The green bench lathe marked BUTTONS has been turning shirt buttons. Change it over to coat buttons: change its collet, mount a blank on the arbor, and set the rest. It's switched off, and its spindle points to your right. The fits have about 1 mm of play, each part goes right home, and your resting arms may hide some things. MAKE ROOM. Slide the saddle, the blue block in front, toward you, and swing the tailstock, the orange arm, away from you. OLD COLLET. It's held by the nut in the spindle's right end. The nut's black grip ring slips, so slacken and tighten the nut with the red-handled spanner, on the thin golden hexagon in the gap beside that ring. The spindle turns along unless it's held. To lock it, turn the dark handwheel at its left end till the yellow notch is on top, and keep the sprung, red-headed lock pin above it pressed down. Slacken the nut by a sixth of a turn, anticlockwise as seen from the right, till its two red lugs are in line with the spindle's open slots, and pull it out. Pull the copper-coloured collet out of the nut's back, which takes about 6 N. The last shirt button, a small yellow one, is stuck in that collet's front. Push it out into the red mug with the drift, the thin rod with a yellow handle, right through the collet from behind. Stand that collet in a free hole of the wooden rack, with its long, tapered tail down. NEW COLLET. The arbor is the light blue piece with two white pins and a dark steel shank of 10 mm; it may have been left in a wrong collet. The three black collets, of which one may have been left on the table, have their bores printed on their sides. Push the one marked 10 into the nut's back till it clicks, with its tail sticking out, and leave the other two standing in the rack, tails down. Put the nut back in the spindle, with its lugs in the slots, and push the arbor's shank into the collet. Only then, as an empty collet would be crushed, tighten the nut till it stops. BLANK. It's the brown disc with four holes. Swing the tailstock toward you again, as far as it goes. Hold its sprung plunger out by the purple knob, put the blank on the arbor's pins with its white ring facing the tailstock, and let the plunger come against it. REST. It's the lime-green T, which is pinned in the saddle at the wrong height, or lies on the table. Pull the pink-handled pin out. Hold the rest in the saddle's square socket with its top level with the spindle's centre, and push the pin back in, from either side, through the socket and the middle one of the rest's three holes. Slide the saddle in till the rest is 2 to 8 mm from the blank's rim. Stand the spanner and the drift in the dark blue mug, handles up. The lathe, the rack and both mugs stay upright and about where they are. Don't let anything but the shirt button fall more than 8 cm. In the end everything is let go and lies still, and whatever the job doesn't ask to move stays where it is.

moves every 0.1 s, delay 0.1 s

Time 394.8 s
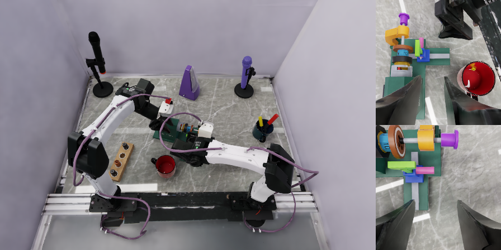C560 R517711344520565573597498474063 L488690356583552478475498403035

done
